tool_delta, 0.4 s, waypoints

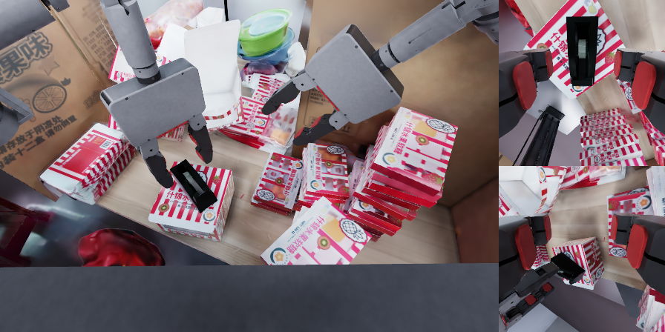R 95 488 495, -50 82 27, 71 57 -40, 106. L -184 542 378, 0 100 1, 80 0 60, 106. Base. Head 0 54. Camera 801, -1 82 58, 100 1 0

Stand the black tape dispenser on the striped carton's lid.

done
